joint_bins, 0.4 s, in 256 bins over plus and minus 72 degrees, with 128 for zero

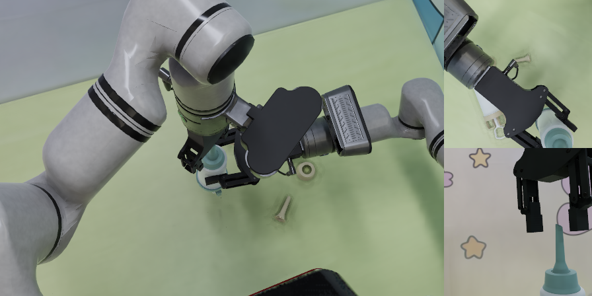R joints 22 107 -103 -42 -47 -84 60, 321 -22 215, 15 99 0, 99 -15 -2, 42. L joints -106 -93 118 55 -88 -107 80, 320 -21 312, 1 0 -100, -51 86 -1, 48. Camera 125 43 1007, 26 -11 -96, -39 -92 0

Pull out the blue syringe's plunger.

119 127 125 116 133 134 158 0 142 135 122 145 122 128 151 198
